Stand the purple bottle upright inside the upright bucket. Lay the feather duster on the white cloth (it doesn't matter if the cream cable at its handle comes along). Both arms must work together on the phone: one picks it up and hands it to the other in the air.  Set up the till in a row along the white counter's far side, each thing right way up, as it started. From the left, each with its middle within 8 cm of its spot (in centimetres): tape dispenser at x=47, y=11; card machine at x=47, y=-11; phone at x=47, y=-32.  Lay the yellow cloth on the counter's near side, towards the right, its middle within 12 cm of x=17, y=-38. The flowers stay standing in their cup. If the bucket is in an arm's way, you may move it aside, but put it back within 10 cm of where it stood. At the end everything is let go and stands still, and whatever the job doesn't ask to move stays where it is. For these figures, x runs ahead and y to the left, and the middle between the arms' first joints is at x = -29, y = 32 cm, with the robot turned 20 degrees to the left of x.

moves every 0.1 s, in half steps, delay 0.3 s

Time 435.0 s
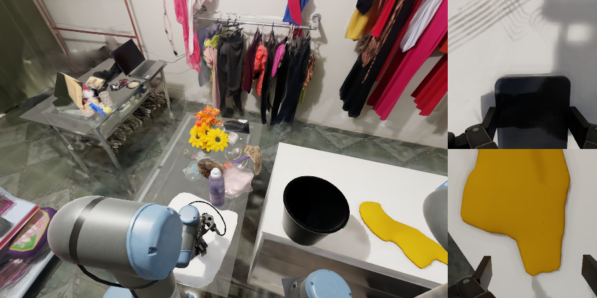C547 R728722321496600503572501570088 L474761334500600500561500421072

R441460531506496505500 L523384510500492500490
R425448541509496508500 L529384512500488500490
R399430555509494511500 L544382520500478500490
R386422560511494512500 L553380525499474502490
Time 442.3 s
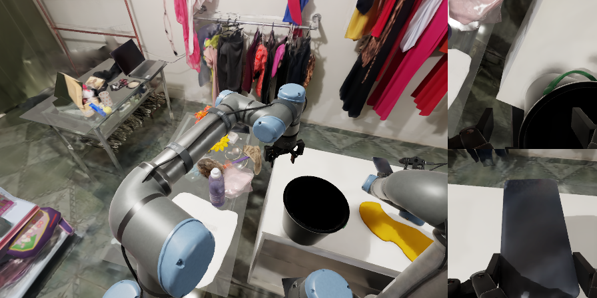C547 R702718402512572568598500482072 L562667377509600497599492514078

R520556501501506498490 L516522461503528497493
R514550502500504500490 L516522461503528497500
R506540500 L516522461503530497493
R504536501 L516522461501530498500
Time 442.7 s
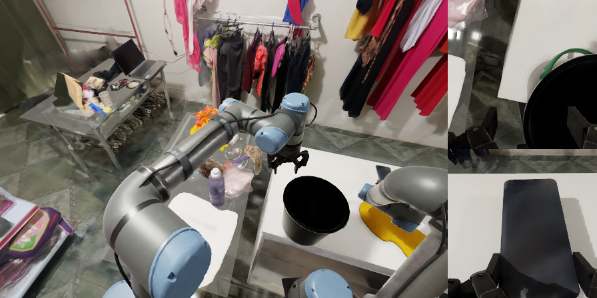C547 R712735403520571568596500472072 L565671370510599497599490495071

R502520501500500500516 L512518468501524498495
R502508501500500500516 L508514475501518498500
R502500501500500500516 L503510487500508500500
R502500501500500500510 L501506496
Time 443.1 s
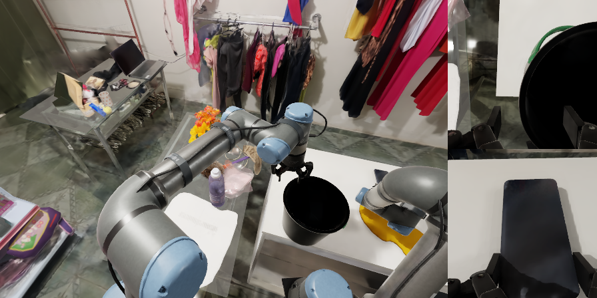C547 R713742403521571567596500471072 L568674363511599496596488476064

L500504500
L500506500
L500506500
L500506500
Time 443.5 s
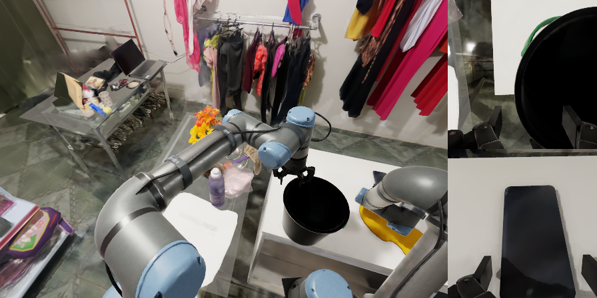C547 R713743403521571567596500471088 L568675361512599496595488471062

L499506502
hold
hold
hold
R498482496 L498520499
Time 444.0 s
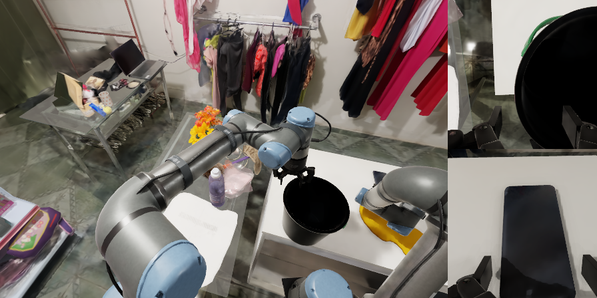C547 R713743403521571567596500471088 L568675361511599496595488471062

R497464492 L500538497
R488430495503498500500 L498562496500500500490
R482412503503494500500 L500574494501500498490
R460408537503484500500 L498578496500500500485
R444418568503476500500 L500572497500500500494
R429434600506468500500 L500558500500500500492
